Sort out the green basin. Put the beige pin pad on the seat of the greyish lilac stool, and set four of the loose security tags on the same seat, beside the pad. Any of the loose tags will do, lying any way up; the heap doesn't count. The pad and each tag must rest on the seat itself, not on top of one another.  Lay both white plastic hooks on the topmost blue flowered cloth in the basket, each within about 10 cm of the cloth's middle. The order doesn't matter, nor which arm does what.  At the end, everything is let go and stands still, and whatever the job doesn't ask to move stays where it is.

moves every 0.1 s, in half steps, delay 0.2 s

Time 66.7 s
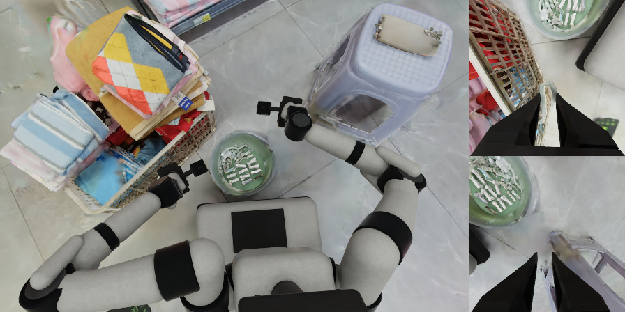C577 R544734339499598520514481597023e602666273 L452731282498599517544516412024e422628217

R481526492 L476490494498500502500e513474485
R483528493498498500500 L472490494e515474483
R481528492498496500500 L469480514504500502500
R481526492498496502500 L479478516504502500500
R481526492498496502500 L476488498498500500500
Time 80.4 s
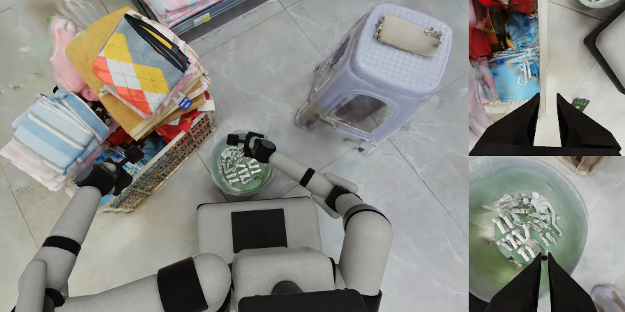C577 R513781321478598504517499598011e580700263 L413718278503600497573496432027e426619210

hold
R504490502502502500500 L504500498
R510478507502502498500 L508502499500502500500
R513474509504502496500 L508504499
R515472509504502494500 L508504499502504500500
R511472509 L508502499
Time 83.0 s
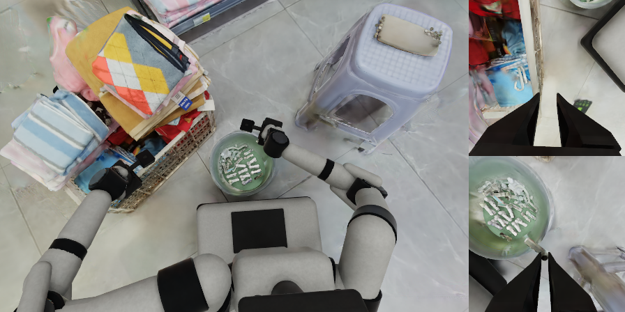C577 R530755329492598518528485595011e592688268 L420720277501600499569498428027e426619209

R519476510502502496500 L506502500
R519476508 L506502502502504502500
R520478506500500496500 L506504502
R521478508502502496500 L504502500
R517476509 L502502502
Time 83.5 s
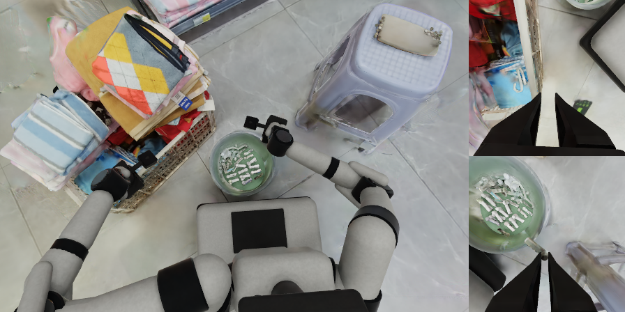C577 R535751330494598519530483594011e595685268 L421721277501600499568498427022e426619209

R517478507502502496500 L504502500
R515482507 L504502502
R512480507 L506502502502504500500
R515480507500500498500 L504502502
R521478510502502496500 L506504500
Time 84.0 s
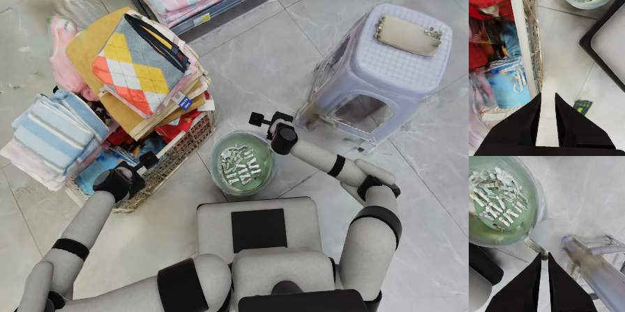C577 R538746332497598521531481593011e597682269 L422721277501600499568499427022e426619209

R521476510 L504502502
R519476510502500498500 L506502502500504500500
R521474512502502496500 L508504503
R519474510 L508504501500504502500
R517474509502502498500 L508504501
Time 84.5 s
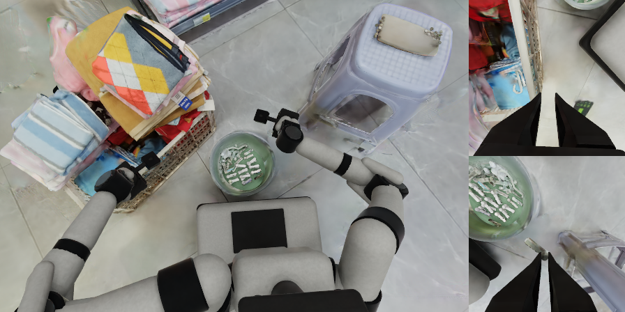C577 R544741334500597523532478592011e600678269 L423721277500600500567500426022e426619209

R514484507 L506504502
R514482507 L504502502502504500500
R516478505500500498500 L506504502
R521474512 L508504503
R521474512502502498500 L508504503
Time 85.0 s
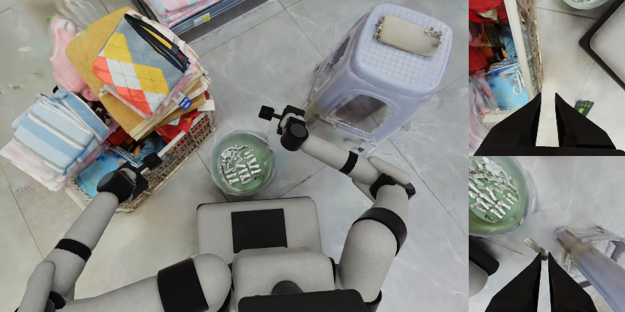C577 R548736335502597524533476591011e603675269 L424722277500600500566500425022e426619208

R521476510 L508504501502504502500
R517474507502502498500 L508504501
R519474510 L508504503
R519474510502502496500 L506504502500504500500
R514482507e506474504 L504502502
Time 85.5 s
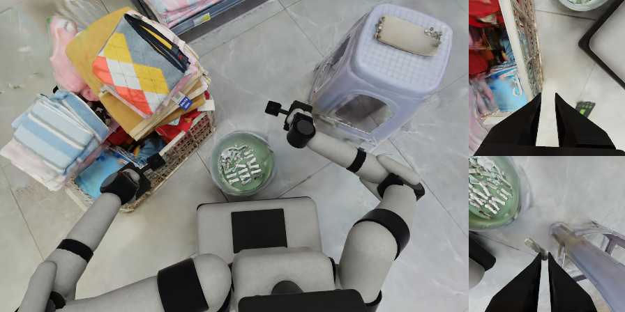C577 R553732337504596526535474590011e605671269 L426722277500600502565502424022e426619208

R512482505 L506504502
R517480509 L508504501
R525478510502500496500 L510504501500504500500
R521476510 L510504503
R517474507500500498500 L508504505
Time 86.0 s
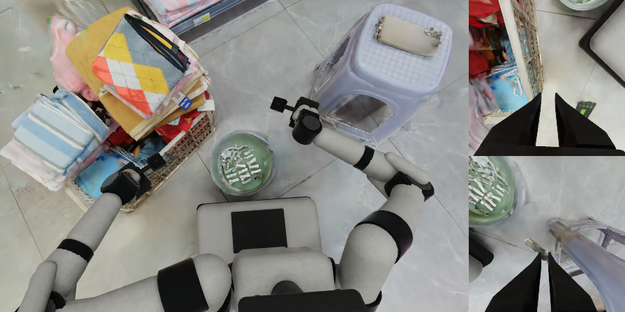C577 R558728339506596527536473589011e608666269 L426722277500600501564501423022e426619208

R517474509 L508504505502504502500
R517474509502500498500 L508504503
R519476510 L508504501
R512482507 L504502502
R514482507502500500500 L506504502500504500500
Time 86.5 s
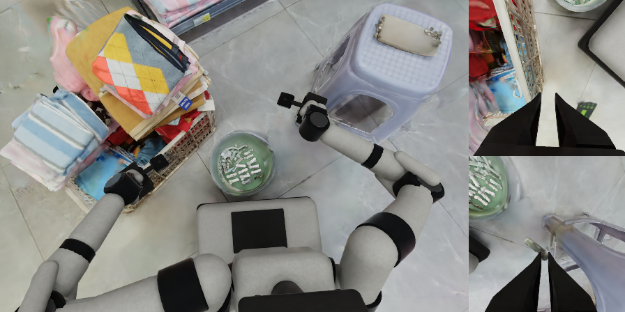C577 R563722340508596528536471589011e610661268 L427723277499600502563503423022e426619209

R514478507 L508504503
R519476508500500500500 L510504503502504500500
R519474508500502498500 L512504505
R519474510 L508504503500504500500
R517476509 L508504503
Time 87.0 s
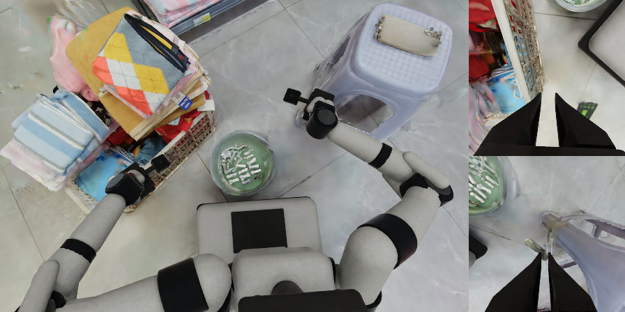C577 R567718342509595529537470588011e612658267 L428723277498600503562503422022e426619209

R521476508 L510504503500506500500
R521474508502500498500e508468495 L512506503
R514482507e504472496 L510504503
R515480511 L508504503
R520484506 L508506503
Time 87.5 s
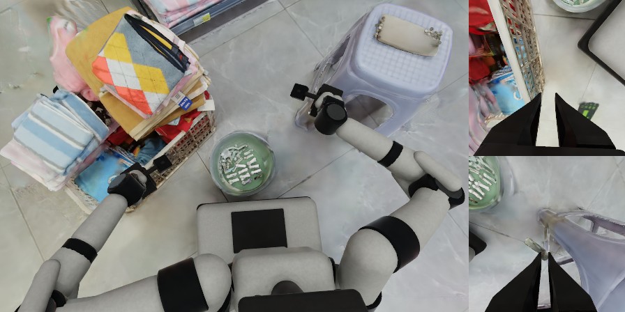C577 R571712343509595530537469587011e614653265 L430723277498600503561504421022e426619209

R526480506 L508506503502504500500
R523478508 L510506501
R521474510 L508506501
R523474510500502498500 L508504503
R523474510 L506506502
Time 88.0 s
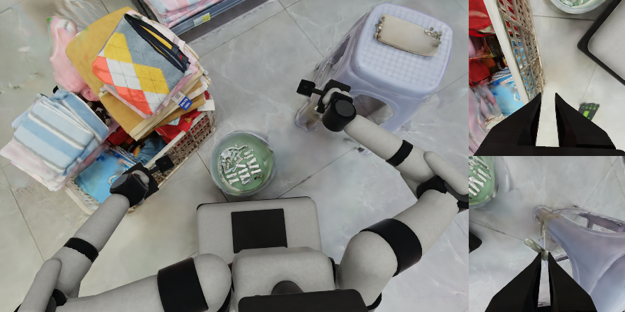C577 R576709345510595530537469588011e616648264 L431724277498600504560504420022e426620209

R521476508 L510506503500504500500
R516484505 L508506503
R515482507 L508506503
R517480507500500500500 L508506503
R523474510 L510506503502504502500
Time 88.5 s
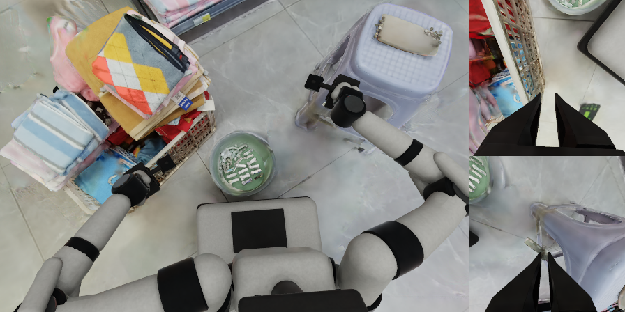C577 R580705346511595530537468587011e617644262 L432724278498600504559505420022e426620210

R525474508 L510506501
R524476506500502498500 L510506501
R523476508 L508506503
R521476508 L510506503500504500500
R525474508 L510508503
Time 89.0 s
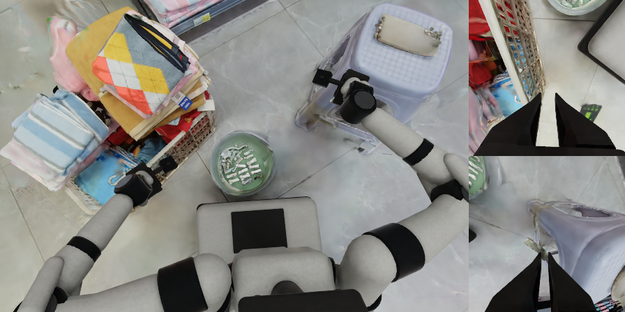C577 R585699348512595530538467587011e618641261 L433725278497600505559506419022e425620210

R517480507 L508506503
R517482507 L508506503
R517482507 L508506503
R525476508502500498500 L510506501500504500500
R525474508 L510506501
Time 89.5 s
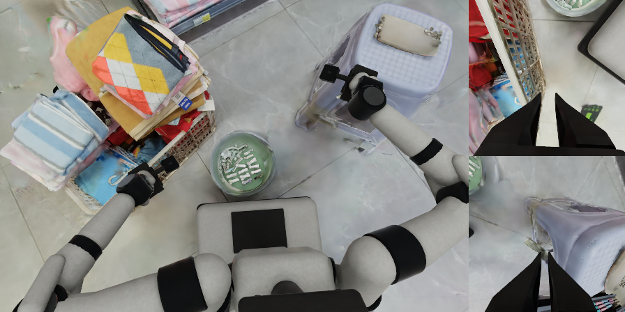C577 R590696349512595530537467587011e619639259 L434725279497600506558506419022e425621211

R523476508 L508506503
R523476508 L508506503
R525476508 L508506503502504500500
R525476508500502500500 L508506503
R516482505 L508504501
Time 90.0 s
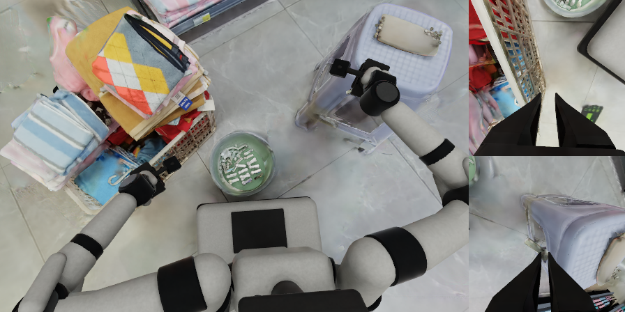C577 R596691351513594531537466586010e620636257 L435726279497600506557507418022e425621211

R518484505 L508504503500504500496
R521486508 L510504503
R531482508 L510506503
R529482508 L510506503
R527482508 L510506503500504500500
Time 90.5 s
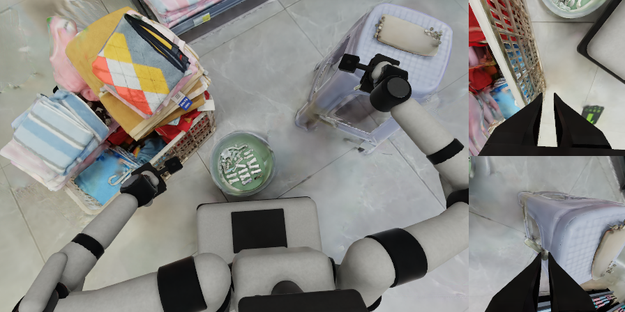C577 R601688353514594531538466586010e621634256 L436726279497600507556507417018e425621212

R527482508 L510506503
R527482508 L510508503502504502500
R527482508500502498500 L510508501
R520486506 L508506501
R520488506 L508504503
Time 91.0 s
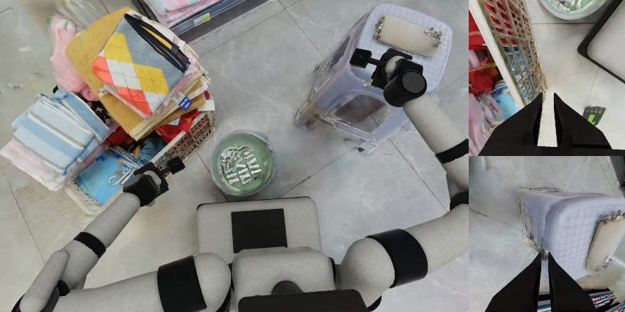C577 R607685354514594531538466586010e621633255 L438727279496600507555508417018e425622212

R525488508 L508504503
R535488509 L508504503500504500500
R533492509 L510506503
R531492508 L510506503
R532494506 L510506501e505496508
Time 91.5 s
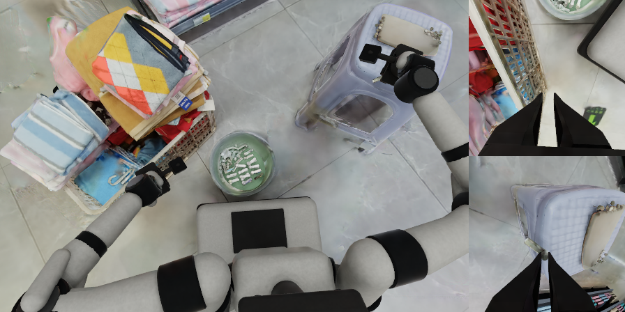C577 R613682356514594532538465586010e621633254 L438727279496600508554509416018e425622213

R532496506 L508506501500504500500e507496509
R534498507 L501496518506504502500
R522498504 L504490526508504503500
R520500504 L505500510
R526502506 L505502508
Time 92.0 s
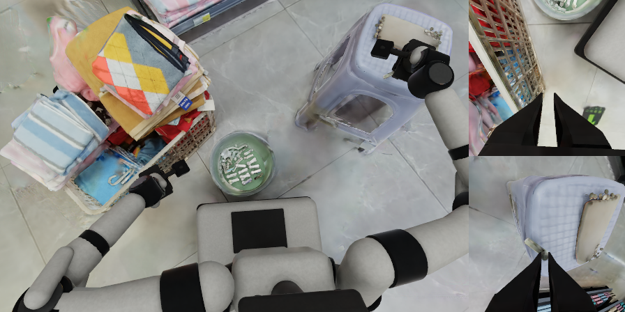C577 R620681358514594532538465585010e621633254 L440729278496600507553508415018e425622214

R534502507 L505504508502504500500
R532502506 L506504506
R530502506 L508504507
R529502508 L508504507
R525504508 L508504507
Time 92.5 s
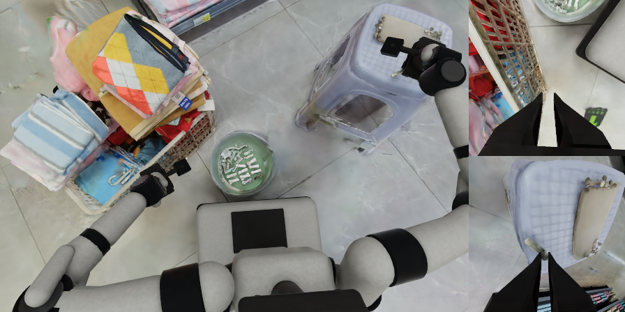C577 R628680360515593532539465585010e622633255 L441729279496600508552509415018e425622215

R525504508 L506506506500502500500
R516502505 L506504504
R516504505 L506504504
R519504508 L504504506502502500500
R530504506 L506504506
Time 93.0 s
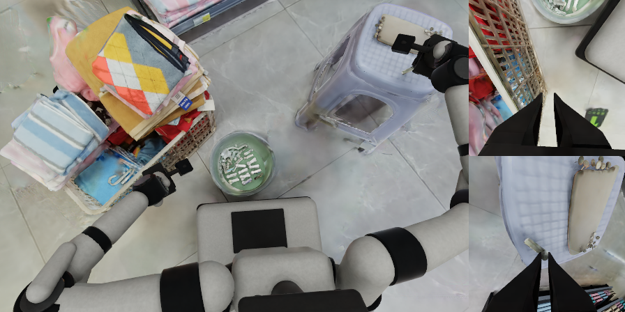C577 R633680362515594532538465585010e621634256 L442730280496600508551509415018e425623216

R530504506 L508504507
R525504508 L510506507502504500500
R525504508 L508506507
R523506508 L508504507
R522512506 L512506507
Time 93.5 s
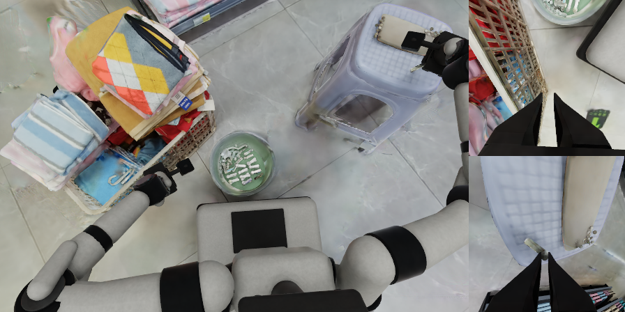C577 R641680364515593532539464585010e620636258 L443730280496599509550510414018e425624217

R520522506 L514510507502504502500
R520526506 L517510507
R512530505 L519510510502506500500
R502532502 L519510510502506500500
R498528502 L515508509
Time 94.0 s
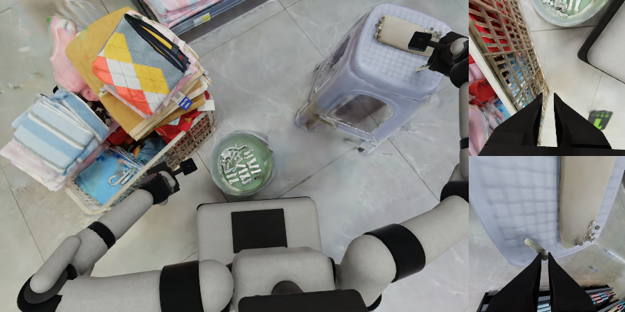C577 R646684365514594531539466585010e620638260 L445732281495599511548512413018e425625219

R500520500 L519510510502506500500
R500512500 L521512510502506500500
R498510500500498500514 L517508507
R496510500500498500514 L510504505
R496508500498498500510 L504500504
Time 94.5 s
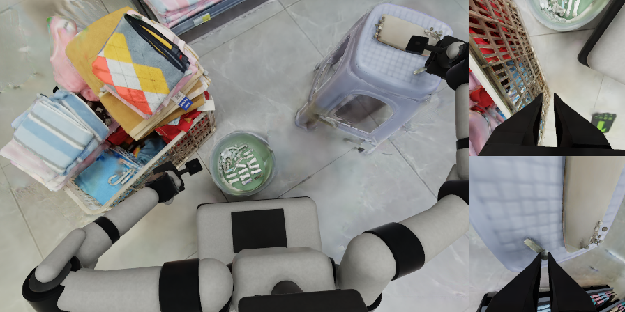C577 R646687365515594532539465585018e620640260 L449734283495599512546513412018e424627222

L504500504
L504500504
L504500504
L502500504
R500494498 L509506509502502500500
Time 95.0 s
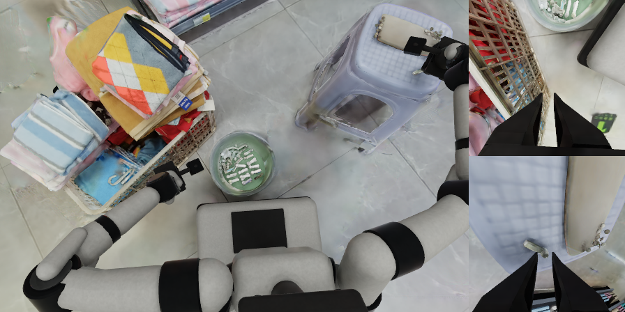C577 R646688365514594532538465586023e620640260 L449734283495599512545513412018e424628223

R496488498 L517512513502504500500
R494484498 L521516516502504502500
R494482496 L519518515502504502500
R496482496 L517518515
R496482494 L515518515502502502500
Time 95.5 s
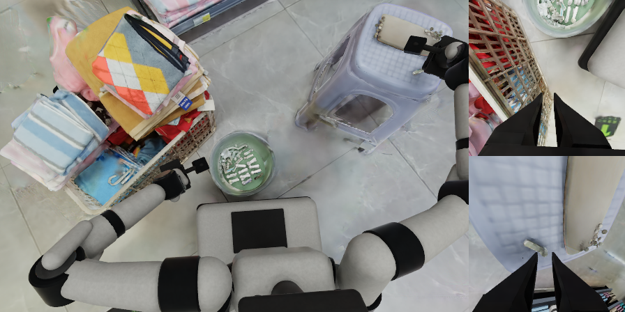C577 R645686366515594532537465586023e620639260 L454737286495599514542515410018e424631227

R492486495 L513514511
R488486493 L513516511502502500500
R485484491 L511516515502502500500
R483482491 L513518517502504502500
R483480491 L515518517
